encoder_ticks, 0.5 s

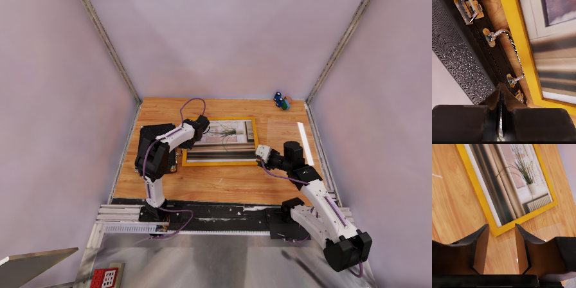R joints 18 44 36 -27 -30 -48, 231 -169 172, 53 69 -49, 84 -35 41, 42. L joints -28 110 80 -55 -36 1, 347 232 80, 35 47 -81, -36 -73 -58, 0. Camera -167 14 959, 51 2 -86, 1 -100 -2
2253,2551,2459,1743,1705,1507,42,1726,3300,2961,1427,1643,2061,0

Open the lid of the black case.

2253,2551,2459,1743,1705,1507,43,1689,3459,2969,1482,1399,2027,0
